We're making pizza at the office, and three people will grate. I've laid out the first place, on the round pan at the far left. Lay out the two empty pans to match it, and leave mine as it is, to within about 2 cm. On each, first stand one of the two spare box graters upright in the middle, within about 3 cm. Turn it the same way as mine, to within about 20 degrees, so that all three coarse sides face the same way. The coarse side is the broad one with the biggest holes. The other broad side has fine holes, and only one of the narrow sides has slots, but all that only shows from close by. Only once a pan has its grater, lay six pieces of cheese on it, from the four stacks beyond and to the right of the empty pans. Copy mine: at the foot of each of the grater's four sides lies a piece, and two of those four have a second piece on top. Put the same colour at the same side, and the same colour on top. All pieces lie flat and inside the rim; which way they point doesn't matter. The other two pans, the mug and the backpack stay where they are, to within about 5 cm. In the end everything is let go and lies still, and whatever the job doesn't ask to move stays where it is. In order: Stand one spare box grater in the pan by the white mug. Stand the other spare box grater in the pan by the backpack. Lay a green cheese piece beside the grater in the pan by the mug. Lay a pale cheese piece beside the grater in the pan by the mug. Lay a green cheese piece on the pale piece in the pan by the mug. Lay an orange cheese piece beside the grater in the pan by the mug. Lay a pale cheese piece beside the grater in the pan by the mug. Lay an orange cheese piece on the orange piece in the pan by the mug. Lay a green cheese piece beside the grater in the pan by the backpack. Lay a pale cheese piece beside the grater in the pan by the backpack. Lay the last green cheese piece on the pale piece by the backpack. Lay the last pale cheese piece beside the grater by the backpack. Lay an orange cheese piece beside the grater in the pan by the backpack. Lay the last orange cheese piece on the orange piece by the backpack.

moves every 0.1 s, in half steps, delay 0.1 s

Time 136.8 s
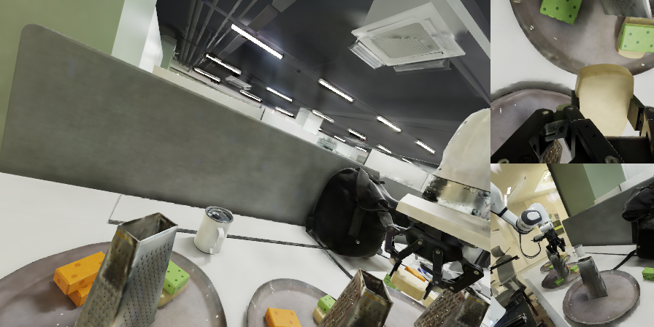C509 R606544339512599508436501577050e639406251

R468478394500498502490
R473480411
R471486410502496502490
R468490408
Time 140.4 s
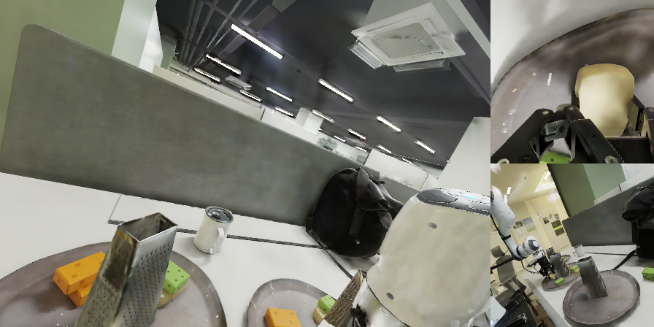C509 R569585306514598510431502573050e608423265

R487512496
R487508496
R487506496501498506490
R491506496
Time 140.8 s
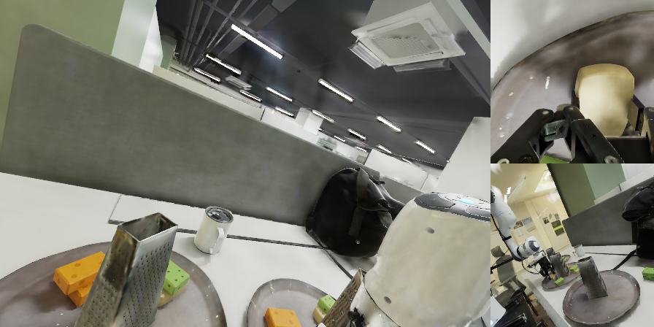C509 R568586306513599510431501572050e607424266

R495504497
hold
hold
hold
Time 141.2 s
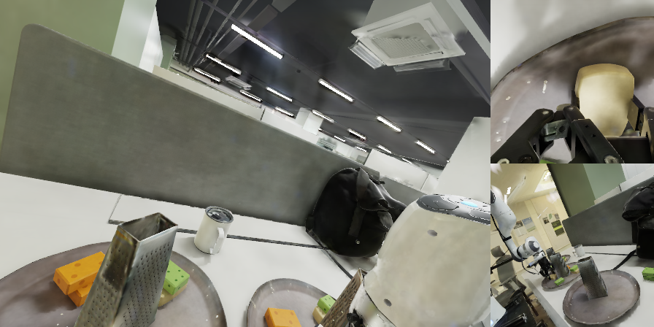C509 R567587306512599511431500572050e606424265

hold
R500502498500500500525
R502502498500500500525
R502500498500500500525
R502500498500500500517
